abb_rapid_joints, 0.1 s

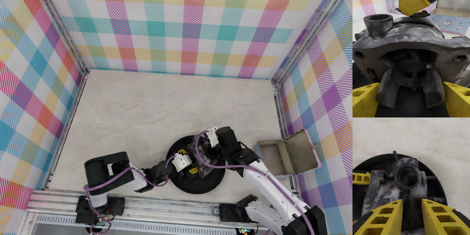R joints 31 62 43 -33 -4 0, 250 -142 139, 48 37 -79, 55 -83 -6, 22. L joints -65 107 26 62 -9 -2, 201 -70 67, 53 -79 -32, -83 -55 -2, 75. Camera -90 -10 1000, 48 1 -88, 5 -100 1
T_ROB_R: MoveAbsJ [30.8,62.4,42.6,-32.6,-4.4,0.1], vmax, fine, tool0;
T_ROB_R: g_MoveTo 22.1;
T_ROB_L: MoveAbsJ [-65.4,107.3,26.5,62.3,-8.9,-1.5], vmax, fine, tool0;
T_ROB_L: g_MoveTo 75.0;

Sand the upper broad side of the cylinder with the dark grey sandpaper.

T_ROB_R: MoveAbsJ [33.6,61.1,40.5,-31.4,-2.5,2.1], vmax, fine, tool0;
T_ROB_R: g_MoveTo 16.9;
T_ROB_L: g_MoveTo 70.1;
